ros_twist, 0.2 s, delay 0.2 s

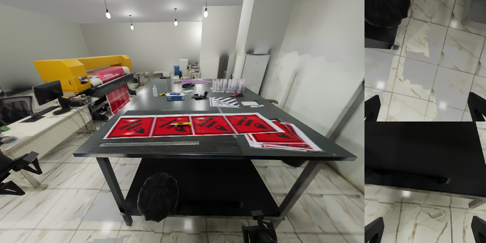R 452 -272 -219, 80 -5 -60, 4 -99 14, 89. L 473 654 81, 8 -33 -94, -98 -22 0, 90. Base. Head 0 29. Camera 150 62 523, 87 0 -49, 0 -100 -1

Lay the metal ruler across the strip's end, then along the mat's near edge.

right_twist: {linear: {x: -0.002, y: 0.000, z: -0.002}, angular: {x: 0.00, y: 0.00, z: 0.00}}
right_gripper: {position: 0.089}
left_twist: {linear: {x: 0.000, y: 0.000, z: 0.000}, angular: {x: 0.00, y: 0.00, z: 0.00}}
left_gripper: {position: 0.089}
cmd_vel: {linear: {x: 0.017, y: -0.017}, angular: {z: -0.02}}
head: {pan: 0.00, tilt: 0.00}
